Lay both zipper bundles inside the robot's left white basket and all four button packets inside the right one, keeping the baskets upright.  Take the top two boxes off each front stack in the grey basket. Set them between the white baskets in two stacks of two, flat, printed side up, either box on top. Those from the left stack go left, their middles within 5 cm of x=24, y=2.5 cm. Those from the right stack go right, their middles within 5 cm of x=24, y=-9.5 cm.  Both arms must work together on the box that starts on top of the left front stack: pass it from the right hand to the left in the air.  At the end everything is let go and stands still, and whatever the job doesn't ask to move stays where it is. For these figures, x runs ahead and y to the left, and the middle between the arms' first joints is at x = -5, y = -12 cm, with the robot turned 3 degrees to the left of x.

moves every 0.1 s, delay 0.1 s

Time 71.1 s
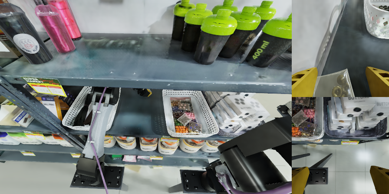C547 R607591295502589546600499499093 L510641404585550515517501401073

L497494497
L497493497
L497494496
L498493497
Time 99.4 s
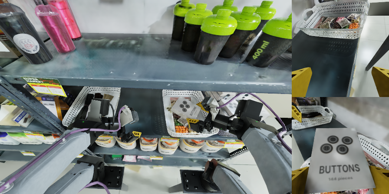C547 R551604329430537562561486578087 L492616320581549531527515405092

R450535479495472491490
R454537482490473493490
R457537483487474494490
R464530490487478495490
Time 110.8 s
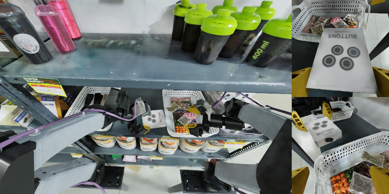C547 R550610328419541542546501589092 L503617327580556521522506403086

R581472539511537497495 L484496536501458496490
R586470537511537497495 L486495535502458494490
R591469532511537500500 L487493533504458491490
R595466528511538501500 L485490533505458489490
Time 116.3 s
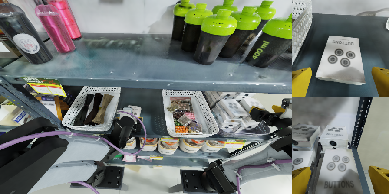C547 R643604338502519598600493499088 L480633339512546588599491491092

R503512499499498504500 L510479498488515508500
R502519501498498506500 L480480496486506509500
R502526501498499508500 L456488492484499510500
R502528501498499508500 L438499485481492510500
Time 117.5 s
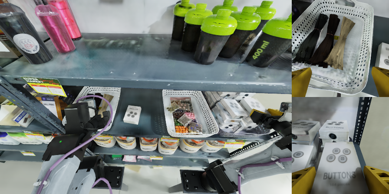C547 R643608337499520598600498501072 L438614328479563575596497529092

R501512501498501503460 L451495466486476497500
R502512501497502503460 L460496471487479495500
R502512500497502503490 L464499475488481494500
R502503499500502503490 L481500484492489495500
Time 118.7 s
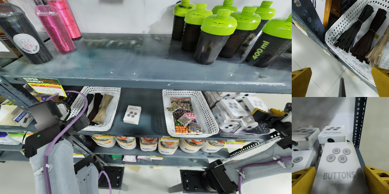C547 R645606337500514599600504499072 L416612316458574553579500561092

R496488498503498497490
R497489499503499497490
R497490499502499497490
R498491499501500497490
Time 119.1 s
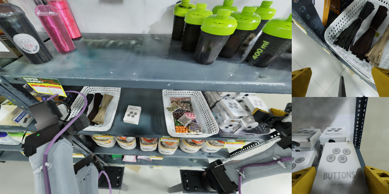C547 R644606336499513599600504500072 L417612316459575552579500561092

R499492499
R499493500
R500496500
hold
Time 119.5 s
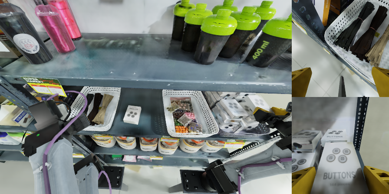C547 R644603336499512599600501500072 L417612316459575552579500561092

hold
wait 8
R502507501496500500490
R503513502492500500490
R504513502492500498490
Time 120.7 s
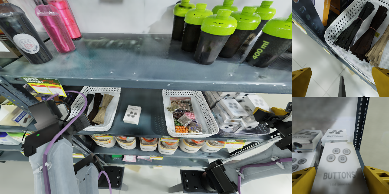C547 R643604336499513599600502501072 L417612316459575552579500561092

R506510503493501494490
R506507503496500494490
R505504503497500496490
R505501503498500498514
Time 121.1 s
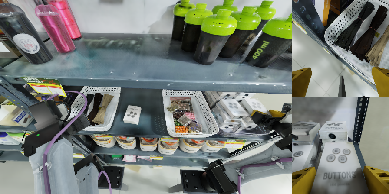C547 R644608335500519598600499500072 L417612316459575552579500561092

R506500503499500499511
R505500503499500499509
R505500503
R505500503
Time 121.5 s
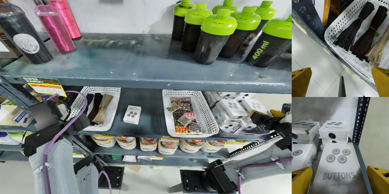C547 R644608335500520598600497500083 L417612316459575552579500561092

R504501502
R502507502499500503500
R500513501498500504500
R500516501498500505500
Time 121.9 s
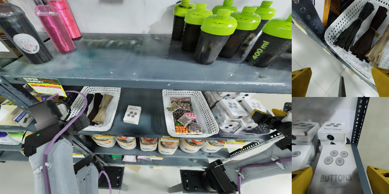C547 R645607336501520598600496500082 L417612316459575552579500561092

R500518501498500506500
R500518501498500505500
R500515501498500505500
R499510501499500503500
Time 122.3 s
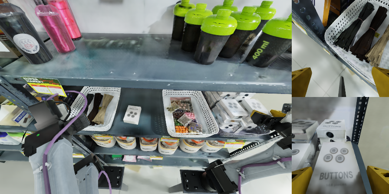C547 R645609336500521598600499500082 L417612316459575552579500561092

R499509501
R499509501
R499508501
R499507501
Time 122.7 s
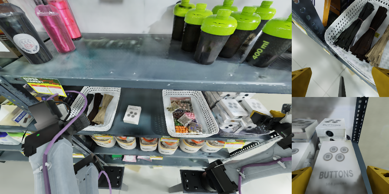C547 R645610336500521598600500500082 L417612316459575552579500561092

R499505501
R499502501
hold
hold
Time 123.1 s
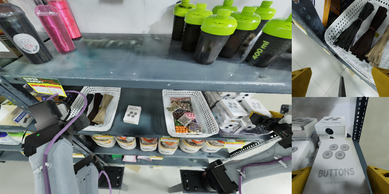C547 R645612336500522598600501500082 L417612316459575552579500561092

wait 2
R500500500500500500460
R500501500500500500460
R500501500500500500460
R500501500500500500460
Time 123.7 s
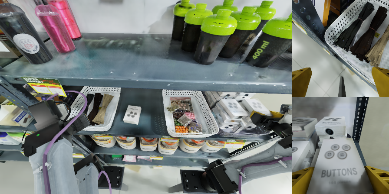C547 R645611336500521598600500500073 L417612316459575552579500561092

R500501500500500501460
R499492499502500501490
R499483499504500501490
R498476497506500500490
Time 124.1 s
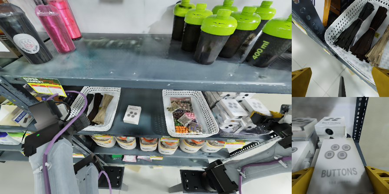C547 R645611336500521598600501500073 L417612316459575552579500561092

R497469495508500499490
R497471495507499498490
R496471496506498496490
R496473497505497495490
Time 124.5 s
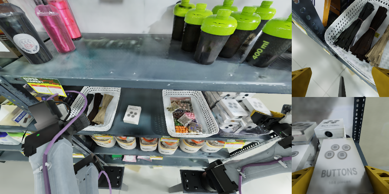C547 R645610336501519598600506498073 L417612316459575552579500561092

R496475497505497494490
R496476497505497494490
R496477497504497494490
R497480497504498495490
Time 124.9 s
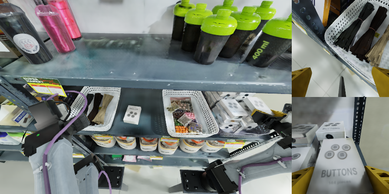C547 R645608336500517598600505499073 L417612316459575552579500561092

R498488497502499497490
R500496498
hold
R500503500
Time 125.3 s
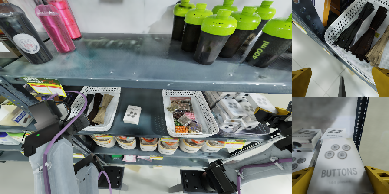C547 R644603336499514599600500501073 L417612316459575552579500561092

R500503500
R500503500
R500503500
R500502500
R500502500
R500502500
R500502500
R500502500
R500502500
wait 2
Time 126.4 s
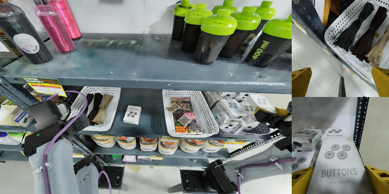C547 R644603336499514599600501501073 L417612316459575552579500561092

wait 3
R486489499500500502490
R471478497499499504490
R452473498496499502490
R443473500493501500490
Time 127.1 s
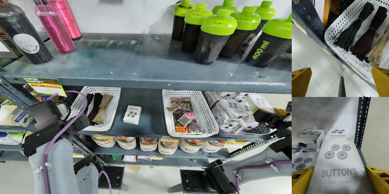C547 R639600334500516599600502499073 L417612316459575552579500561092

R432491504488501500490
R429509504484503501490
R432522501482505501490
R435527499480506500490
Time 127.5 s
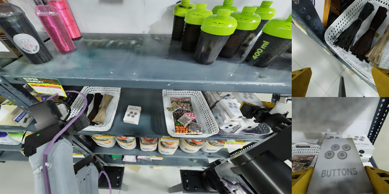C547 R616593335500523597600498500073 L417612316459575552579500561092

R441525502483506498490
R445522507485505496490
R447522513488504498490
R449521518491504500490
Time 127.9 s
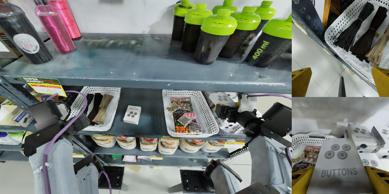C547 R591598337498537593600492505073 L417612316459575552579500561092

R451516521494506502490
R454510522497508503490
R455499522502511503490
R456491524507513504490
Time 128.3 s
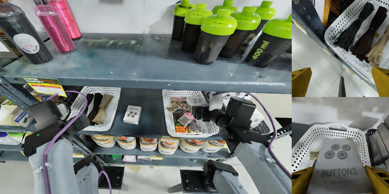C547 R567606342489548587599494516073 L417612316459575552579500561092

R453486524511515506490
R451481524515517507490
R445477520518519509490
R441473517521520511490
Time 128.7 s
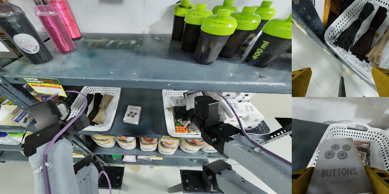C547 R545611344488550586598494517073 L417612316459575552579500561092

R439473511524522514490
R438471507527524517490
R438474501530526523490
R438481494531527528490
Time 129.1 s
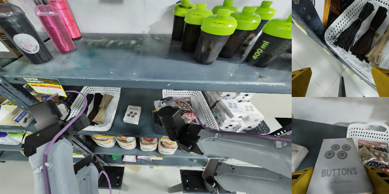C547 R521616341494542590599491511073 L417612316459575552579500561092

R452504487526524526490
R465524483521521523490
R489530487515517516490
R503529492510514509490
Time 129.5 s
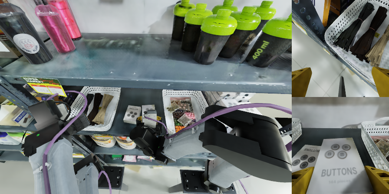C547 R505626335501528596600499499073 L417612316459575552579500561092

R506514499508511508490
R504508501507509505490
R501506501506507503490
R500507501505506501490
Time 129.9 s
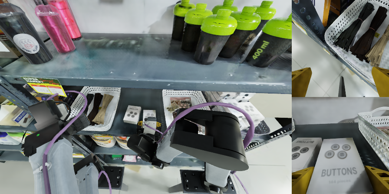C547 R506634334507526596600501493073 L417612316459575552579500561092

R499506501505505501490
R498505501505505500490
R498504501505505500490
R497503501505504500490
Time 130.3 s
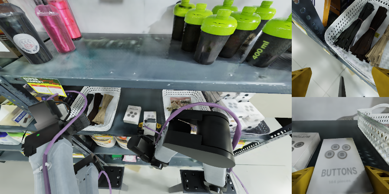C547 R507638334508526596600498492073 L417612316459575552579500561092

R498503501505504500490
R499504500505504500490
R499503500504504499515
R499503500504503499515
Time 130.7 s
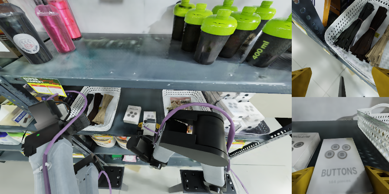C547 R506638334509525596600499491073 L417612316459575552579500561092

R499503500503503499514
R500503500503503499500
R500502500503503499500
R500502499503502499500
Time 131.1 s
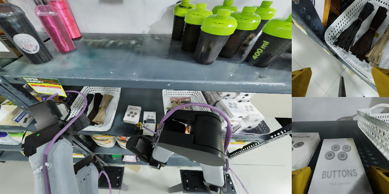C547 R506639334510524597599498490087 L417612316459575552579500561092

R500491499503502503500
R500481500504501507500
R499472496504499509500
R498464491504497511500
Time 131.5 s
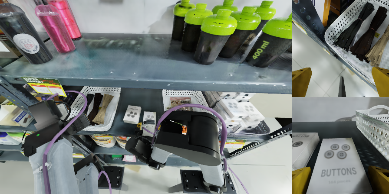C547 R506638334511522597599499489087 L417612316459575552579500561092

R500471491503497508500
R503483494502498505500
R506495498
R506499498
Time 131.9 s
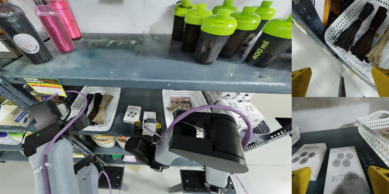C547 R504630332507519598599508491087 L417612316459575552579500561092

R505498499
R504498499
R504497499
R501496500
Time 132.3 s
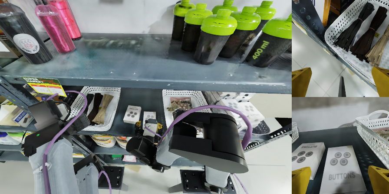C547 R506631331507519598599507491087 L417612316459575552579500561092

R500496500
R499498500
hold
hold
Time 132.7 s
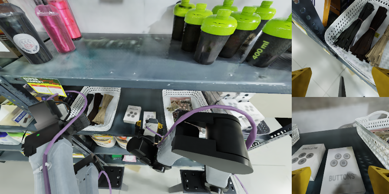C547 R506630331507519598599509491087 L417612316459575552579500561092

hold
R493500502495494489500
R485499504491488478500
R480498506486482471500
R477499507483478468500
R486501510479475469500
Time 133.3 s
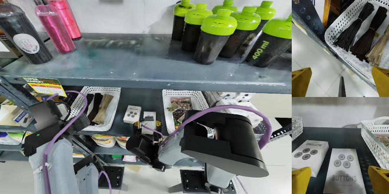C547 R502627332501524597600493501087 L417612316459575552579500561092

R496503510476473469500
R514504509472471475500
R525503506469470480500
R538502501469472490500
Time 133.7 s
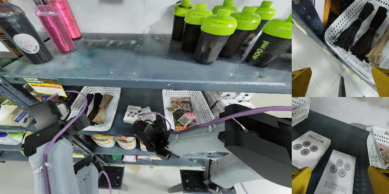C547 R505623337489543590594474524087 L417612316459575552579500561092

R546505494469474497500
R551508485471476503500
R551509479473478508500
R551507473478481510506
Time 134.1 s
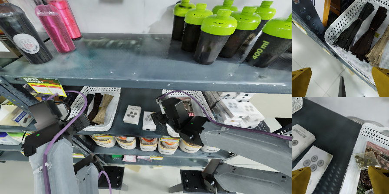C547 R525616343478560577590482540087 L417612316459575552579500561092

R550505470483484512506
R548505466488488512500
R547503465492491512500
R543501464496495511500
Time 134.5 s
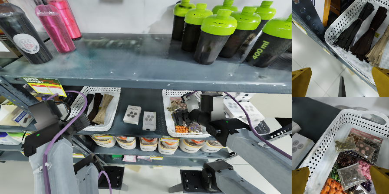C547 R550614339474565572592493539092 L417612316459575552579500561092

R541496466500499511500
R539493467504504510500
R539490469506508510500
R544488472510512507500
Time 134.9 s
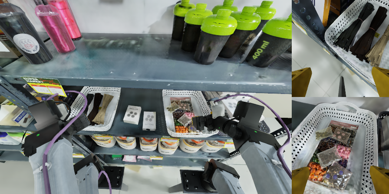C547 R572612330483561577597496524092 L417612316459575552579500561092

R548487475513515504500
R556484480516514497500
R561484484518513492500
R562489492516509491500
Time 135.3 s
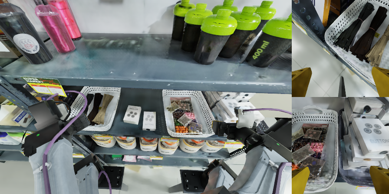C547 R595609320508554584600492495092 L417612316459575552579500561092

R563495499513507492500
R544501511509500497500
R527504518507496501500
R512498516507495501500
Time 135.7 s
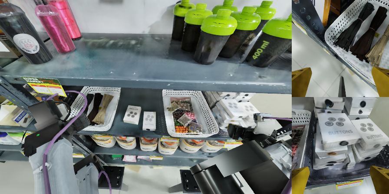C547 R613613317520550584598492482092 L417612316459575552579500561092

R506491512507496499500
R502487510507496499500
R499489508506496501500
R497491508506496502500
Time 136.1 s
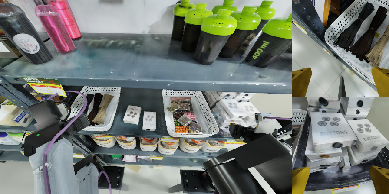C547 R616614318521549585598489482092 L417612316459575552579500561092

R497491507505496503500
R497492507505496503500
R498494505504497502500
R500493504503498501500
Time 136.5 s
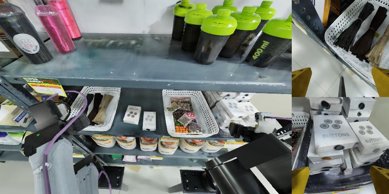C547 R615614320518547587598492484092 L417612316459575552579500561092

R501493502
R502495501
hold
hold
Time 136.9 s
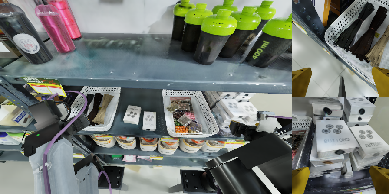C547 R615612321516544588599493485092 L417612316459575552579500561092

R500502499
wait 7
R500503509498496502500
R500505519498491504500
R500504524497490504500
R500502522498491503500
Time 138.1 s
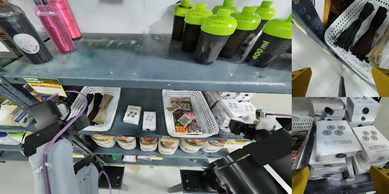C547 R615613324510546588599497491092 L417612316459575552579500561092

R503500514499494501500
R507501508499497501500
R508502504
R508501503499499500500
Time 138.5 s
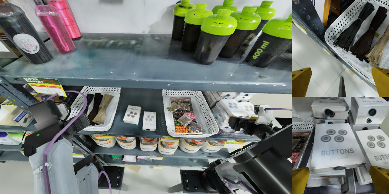C547 R617613329504547588600500496092 L417612316459575552579500561092

R506500503
R505500503
R503500504499498500500
R502501506
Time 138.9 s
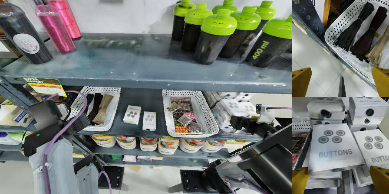C547 R619613330503548588600500496092 L417612316459575552579500561092

R500501509499496500500
R497502511499495500500
R497502509499496500500
R498501505
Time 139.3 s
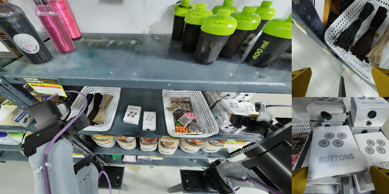C547 R619613332500548588600501499092 L417612316459575552579500561092

R499501502
hold
hold
hold
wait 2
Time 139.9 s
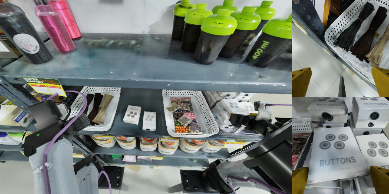C547 R619613333499548588600501501092 L417612316459575552579500561092

hold
hold
hold
hold
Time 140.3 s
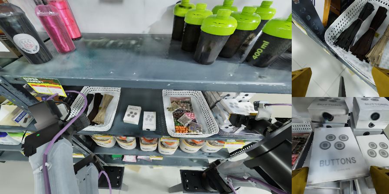C547 R619613333499548588600500501092 L417612316459575552579500561092

hold
R499501504500498500500
R498501509500497500500
R498500508500497500500
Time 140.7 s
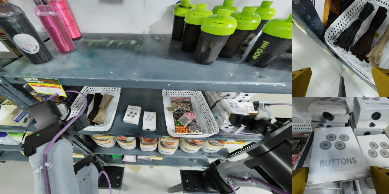C547 R618614334498548588600501502092 L417612316459575552579500561092

R499499505
R501499501500500500460
R501500500500500500460
R501500500500500500460
